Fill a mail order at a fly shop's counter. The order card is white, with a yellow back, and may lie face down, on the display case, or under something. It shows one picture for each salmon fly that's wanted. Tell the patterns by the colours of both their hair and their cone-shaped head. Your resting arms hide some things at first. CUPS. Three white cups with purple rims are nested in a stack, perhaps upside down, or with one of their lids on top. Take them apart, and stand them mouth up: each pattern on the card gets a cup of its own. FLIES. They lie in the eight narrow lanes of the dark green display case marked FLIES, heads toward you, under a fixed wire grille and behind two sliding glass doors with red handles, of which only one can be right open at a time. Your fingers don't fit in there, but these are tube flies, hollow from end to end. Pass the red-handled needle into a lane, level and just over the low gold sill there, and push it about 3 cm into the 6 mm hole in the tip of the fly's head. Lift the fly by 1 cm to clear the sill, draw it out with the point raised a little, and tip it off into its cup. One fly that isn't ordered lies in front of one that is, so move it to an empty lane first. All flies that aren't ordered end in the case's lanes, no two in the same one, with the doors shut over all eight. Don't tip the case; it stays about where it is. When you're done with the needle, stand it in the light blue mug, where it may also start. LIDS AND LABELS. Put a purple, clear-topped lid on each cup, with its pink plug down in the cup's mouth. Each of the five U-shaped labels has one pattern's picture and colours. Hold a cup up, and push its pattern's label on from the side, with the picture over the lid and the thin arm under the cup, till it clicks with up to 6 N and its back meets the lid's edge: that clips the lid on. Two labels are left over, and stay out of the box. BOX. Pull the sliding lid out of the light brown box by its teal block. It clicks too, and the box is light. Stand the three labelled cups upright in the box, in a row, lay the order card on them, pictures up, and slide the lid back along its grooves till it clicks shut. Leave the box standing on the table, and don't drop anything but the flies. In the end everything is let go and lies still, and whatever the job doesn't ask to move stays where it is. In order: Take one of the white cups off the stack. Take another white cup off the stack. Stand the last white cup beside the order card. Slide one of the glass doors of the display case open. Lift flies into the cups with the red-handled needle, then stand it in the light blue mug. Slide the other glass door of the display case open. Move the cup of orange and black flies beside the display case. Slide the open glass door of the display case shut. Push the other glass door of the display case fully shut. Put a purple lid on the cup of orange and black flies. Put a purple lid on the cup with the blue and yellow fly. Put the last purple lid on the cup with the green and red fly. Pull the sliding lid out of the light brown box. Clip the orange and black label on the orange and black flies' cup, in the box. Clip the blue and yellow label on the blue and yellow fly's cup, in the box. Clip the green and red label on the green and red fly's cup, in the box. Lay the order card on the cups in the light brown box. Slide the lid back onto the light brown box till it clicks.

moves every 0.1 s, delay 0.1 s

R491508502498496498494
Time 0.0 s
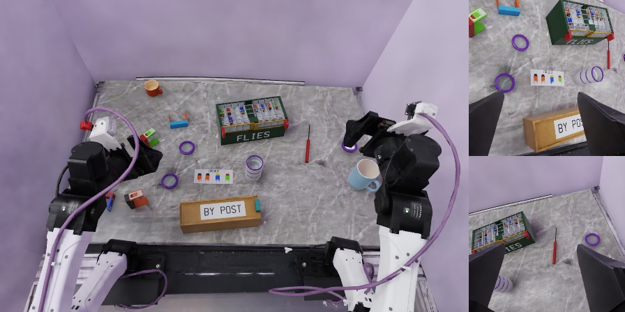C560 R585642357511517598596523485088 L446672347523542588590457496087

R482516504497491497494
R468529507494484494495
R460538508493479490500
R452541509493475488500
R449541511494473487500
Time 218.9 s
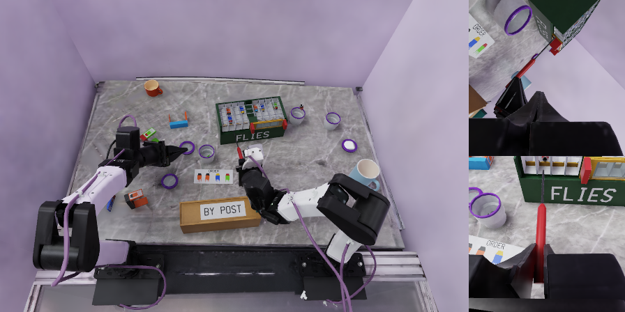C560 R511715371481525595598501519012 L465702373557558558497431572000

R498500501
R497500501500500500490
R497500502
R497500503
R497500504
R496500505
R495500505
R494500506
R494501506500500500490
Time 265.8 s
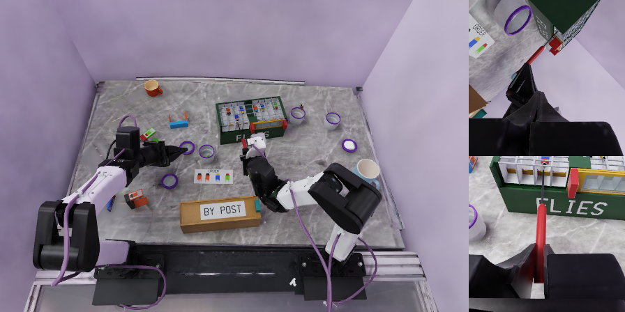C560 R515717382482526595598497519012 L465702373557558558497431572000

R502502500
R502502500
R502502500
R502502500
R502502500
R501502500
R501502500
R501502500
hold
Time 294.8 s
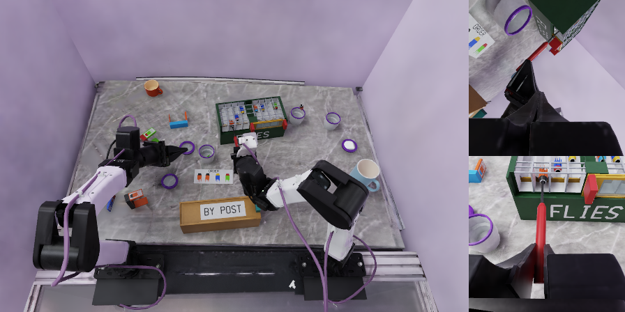C560 R508717383484524596599501516012 L465702373557558558497431572000

R502498497
R501497498
R500496498
R500495498
R500496497
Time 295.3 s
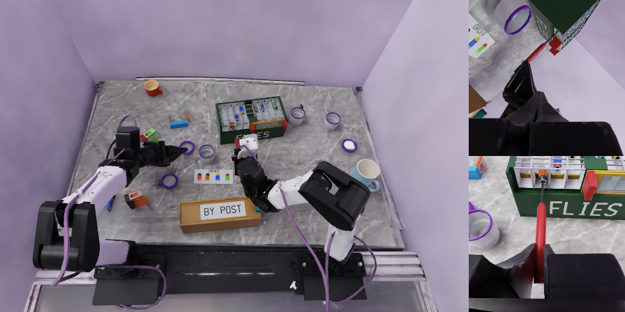C560 R509718382484524596599500517012 L465702373557558558497431572000

R500495498
R500495498501499501490
R501495498
R501496498
R501497497
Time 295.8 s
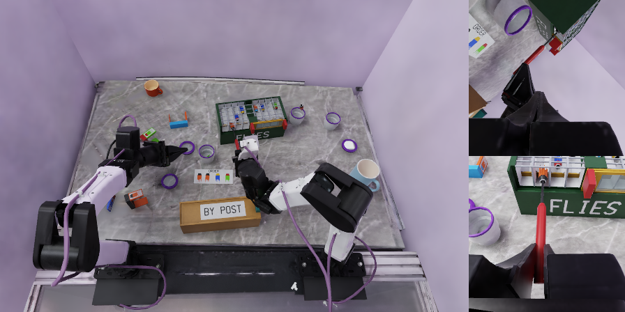C560 R509717380483524596598500517012 L465702373557558558497431572000

R500498497
R500498497
R500497497
R501497497501499500490
R502498497
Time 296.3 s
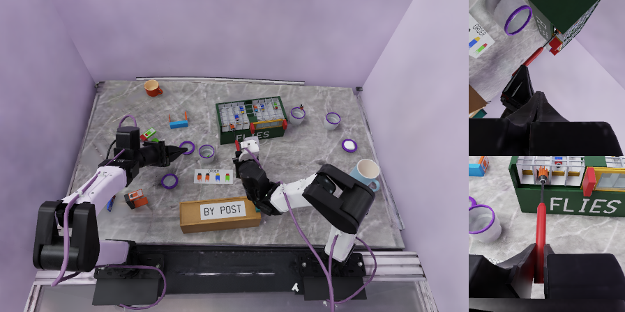C560 R509717379482524595598500518012 L465702373557558558497431572000

R501498497
R500497498
R500497498
R501496498
R501497497
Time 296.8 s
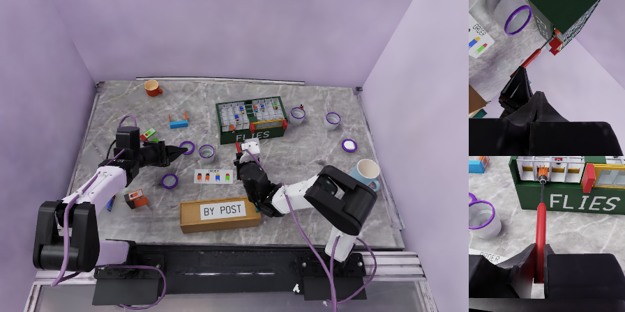C560 R510717378482525595598500519012 L465702373557558558497431572000

R501496497501499501490
R501497497
R501497498
R500496498
R500497498
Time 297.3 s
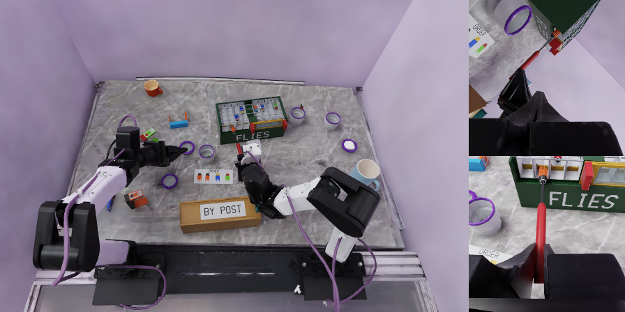C560 R511717376481525595598500519012 L465702373557558558497431572000

R500497497
R500497498501499501490
R500497498
R500497498
R500497497
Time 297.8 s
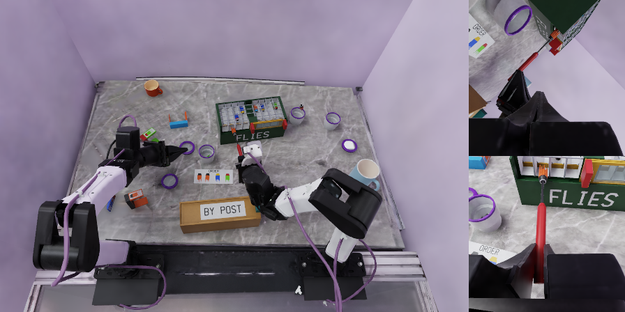C560 R511717375481525595598499520012 L465702373557558558497431572000

R500497497
R499497498
R499496500
R499496501
R499497501
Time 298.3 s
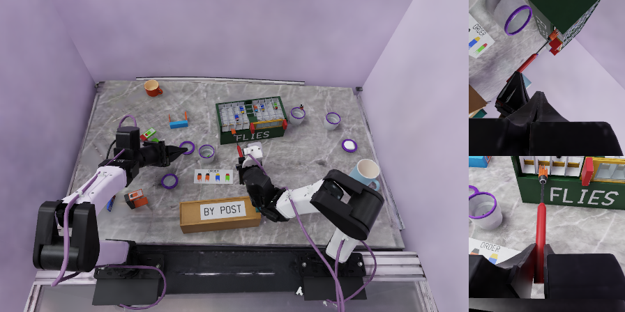C560 R511717374480525595598500521012 L465702373557558558497431572000

R499497501
R499497501
R499497501
R500498501
hold
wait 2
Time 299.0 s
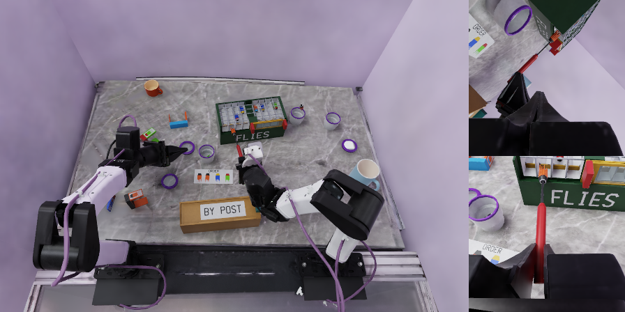C560 R511716374479524595598500521012 L465702373557558558497431572000

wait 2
R501500500
R502500499500500499490
R502500498
R502500496
R503500494499499499490
R504500492
R505500491499498499490
R505501489
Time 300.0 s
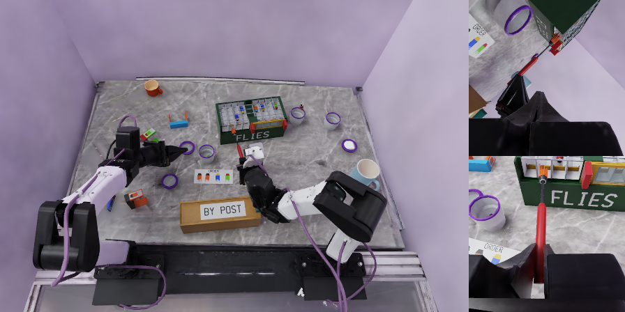C560 R512714372479523595598501522012 L465702373557558558497431572000

R505497487500498499490
R504492485502499499490
R504487484503499499490
R505484485504500499490
R511485488502501498490
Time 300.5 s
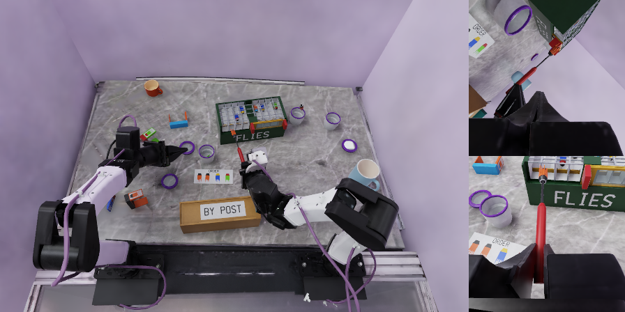C560 R512709367476519595597503524012 L465702373557558558497431572000

R517488490500502497490
R522492491499503495490
R524497490497502494490
R526502490496502493490
R527506490496502492490
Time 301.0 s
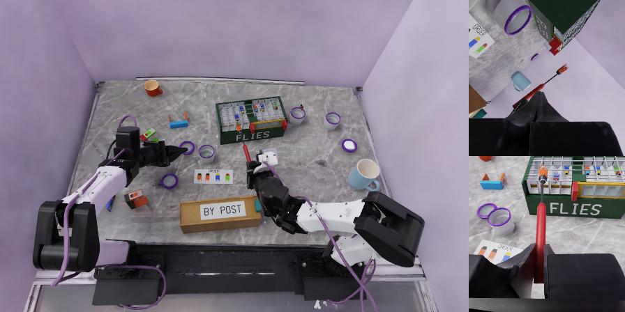C560 R518700363477515596597506523012 L465702373557558558497431572000

R528507491496502493490
R528509492495502493490
R529510494495502493490
R529509497495503493490
R529512499495502493490
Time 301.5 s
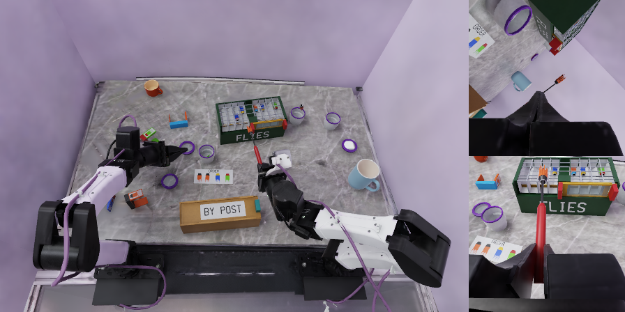C560 R526697360479514597598506521012 L465702373557558558497431572000

R528514499494501493490
R525516501494501493490
R521516501494500493490
R515516501494499493490
R510518500494497493490
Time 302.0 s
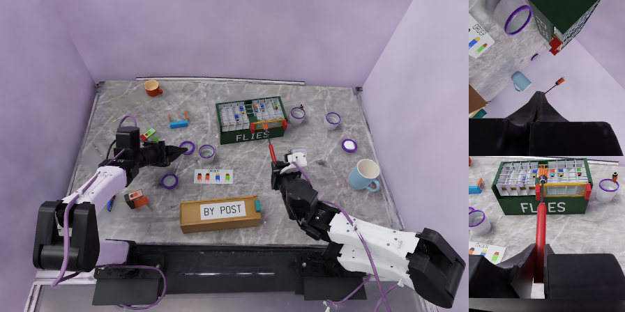C560 R536695361485515598599505515012 L465702373557558558497431572000

R508516500494497494490
R507516501495497494490
R508515502495498494490
R508514502495498495490
R509513502495498495490
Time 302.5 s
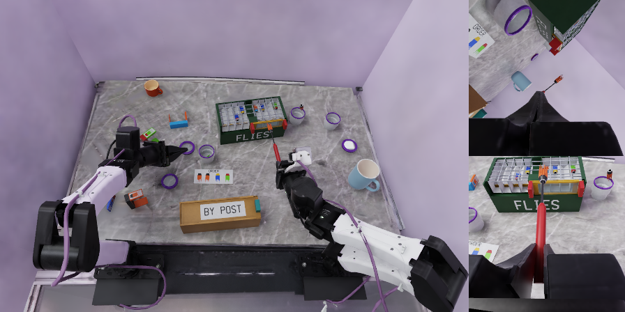C560 R540696362485517597599504514012 L465702373557558558497431572000

R507513501496498495490
R503513500496497495490
R500514499495497495490
R500513499496497495490
R500512500496498496490
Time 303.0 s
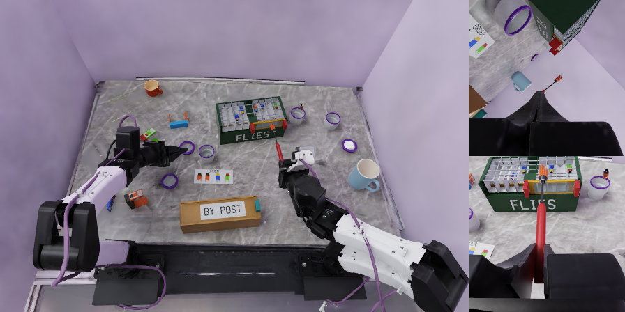C560 R541697362485518597599504514012 L465702373557558558497431572000

R501511500496498496490
R501511500496498496490
R500510499497499497490
R499506499498499498490
R499503499
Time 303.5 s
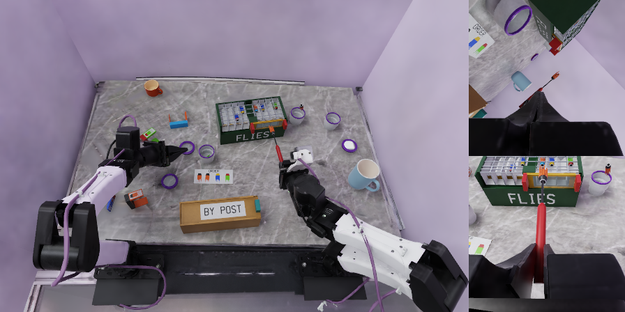C560 R541699362485521597599501516012 L465702373557558558497431572000

hold
hold
R507499504500501501490
R514498508500502501490
R520498511500503501490
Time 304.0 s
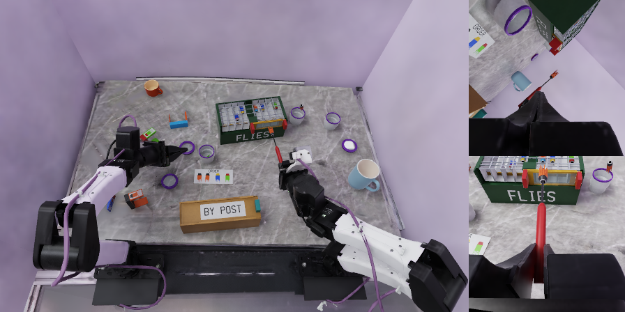C560 R542700362485522596599501516012 L465702373557558558497431572000

R522498512
R520498511501501501490
R519498510501500500490
R517496510501500501490
R516494511502500501490
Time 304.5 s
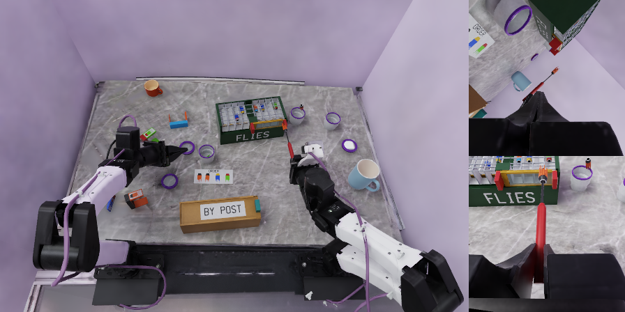C560 R553701368491524597600500509012 L465702373557558558497431572000

R516495513
R515495514503500501490
R514496517503500501490
R512495518504499502490
R511495520505499502490
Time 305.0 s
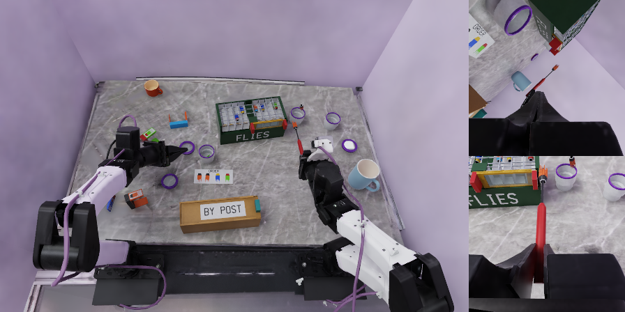C560 R561704372495527596600500505012 L465702373557558558497431572000

R510493522506499502490
R507492523507499502490
R506492525507499502490
R505490526509499502490
R504488528509499502490
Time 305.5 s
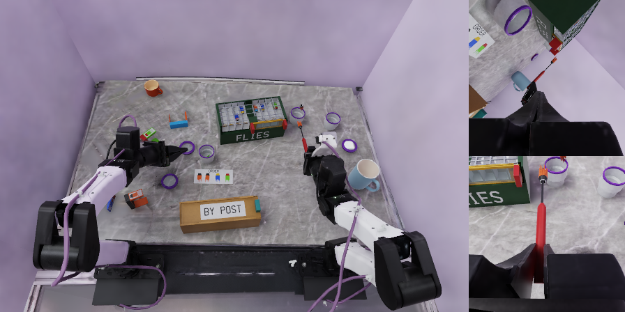C560 R566709378497529596600500504012 L465702373557558558497431572000

R503486529510499502490
R502484531511499502490
R502483532512499502490
R502482533513500502490
R503482532513500502490
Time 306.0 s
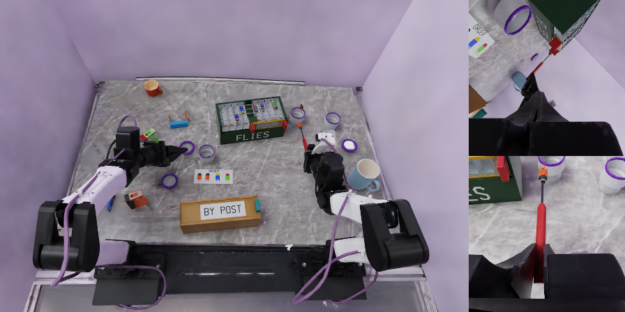C560 R569717384497532595600500503012 L465702373557558558497431572000

R503482531513500502490
R502478527513500502490
R502478525513500502490
R501478523512499502490
R502479522511500502490
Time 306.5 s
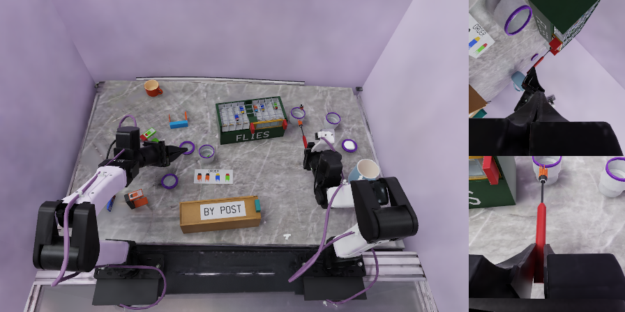C560 R570721389497529596600500503012 L465702373557558558497431572000

R502481521510500501490
R502481520510500501490
R502483519510500501490
R502484518510500501490
R501481517510500501490
